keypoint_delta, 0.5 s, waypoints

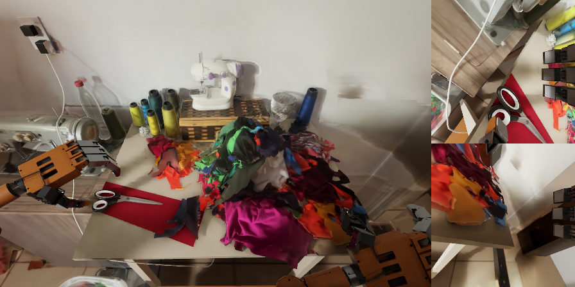R 428 578 268, -1 64 77, -87 -38 30, 114, tips -129 -30 147, -227 -163 111, -203 -195 108, -175 -220 96. L -436 611 395, -3 100 0, 3 0 100, 98, tips -130 47 138, -191 158 120, -166 186 119, -137 210 108. Base. Camera 679, 0 70 71, 100 1 0

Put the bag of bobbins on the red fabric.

R500500500499500500500500500t500500500i500500500m501500501r500500500 L491479590530497508620481510t500498501i492506496m492507496r493507496 B500500500
